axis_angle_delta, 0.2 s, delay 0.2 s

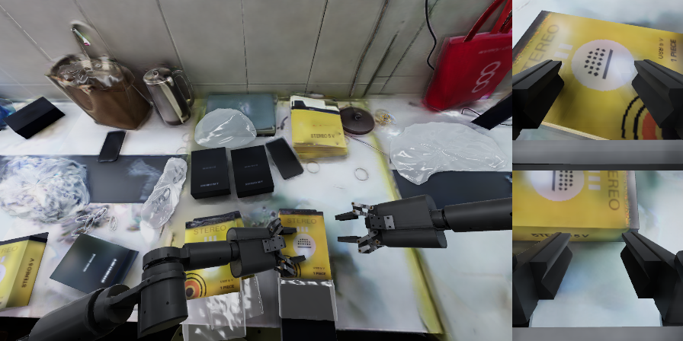R 418 -310 94, 10 56 -82, 99 -2 10, 43. L 377 -190 70, 19 -75 -63, -97 -25 0, 59. Camera 288 -99 635, 49 4 -87, 4 -100 -3

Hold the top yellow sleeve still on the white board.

right position: 0.0 0.0 0.0; gripper: 4.5
left position: -0.3 0.4 -0.1; rotation: -0.03 -0.04 1.00 2.6; gripper: 6.0
